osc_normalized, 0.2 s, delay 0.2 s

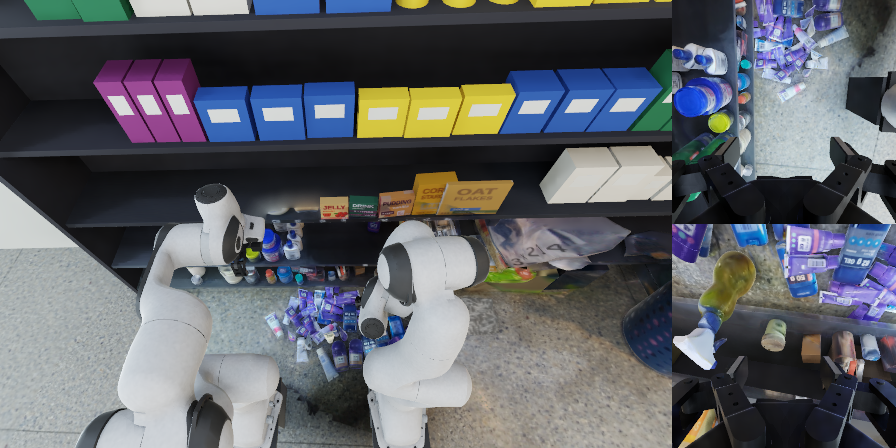R 348 -185 3, 62 -13 -77, -1 98 -18, 68. L 334 231 319, 2 -2 -100, -100 -3 -2, 85. Camera -165 -40 1250, 56 0 -83, -1 -100 0

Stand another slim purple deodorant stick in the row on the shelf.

[-0.101, -0.082, -0.118, 0.000, 0.217, 0.050, -0.61, 0.000, 0.000, 0.000, 0.000, 0.000, 0.000, -1.00]
